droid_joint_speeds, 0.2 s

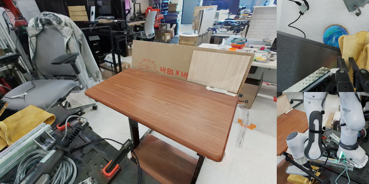R joints 43 13 25 -159 24 160 120, 89 317 9, -29 -4 -96, 92 25 -29, 9. Camera 196 -318 332, 61 58 -54, 65 -75 -7

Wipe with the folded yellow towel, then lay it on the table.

[-0.52, -0.97, 0.21, -0.31, 1.40, -0.48, -1.66, 1.00]
